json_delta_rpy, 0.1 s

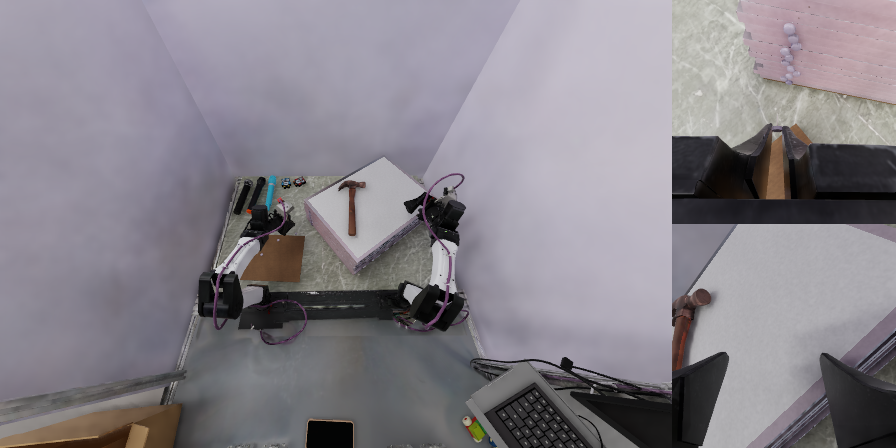R 341 -351 252, 93 15 -33, -4 -85 -52, 87. L 328 189 139, 63 -62 -47, -69 -72 3, 10. Camera -170 18 977, 51 -3 -86, -2 -100 3

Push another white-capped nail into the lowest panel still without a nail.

{"left": {"position": {"x": 2.8, "y": -4.1, "z": -2.0}, "rotation": {"roll": -0.1, "pitch": 0.5, "yaw": -0.3}, "grip": 0.03}}
